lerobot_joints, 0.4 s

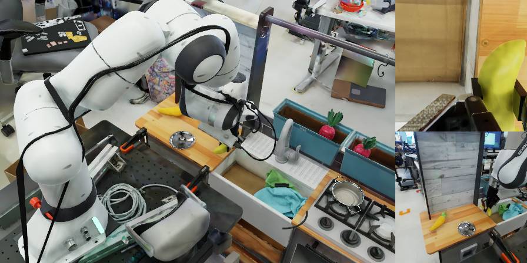R joints -25 53 16 -114 -29 167 8, 569 -34 47, 6 9 -99, -9 99 8, 26. Camera -215 -586 1061, 54 47 -70, 66 -75 0
{"j1.pos": -24.7, "j2.pos": 52.7, "j3.pos": 15.6, "j4.pos": -114.1, "j5.pos": -29.1, "j6.pos": 167.1, "j7.pos": 8.0, "grip.pos": 30}

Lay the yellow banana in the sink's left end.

{"j1.pos": -26.7, "j2.pos": 50.0, "j3.pos": 15.1, "j4.pos": -117.6, "j5.pos": -19.8, "j6.pos": 169.9, "j7.pos": 20.6, "grip.pos": 0}
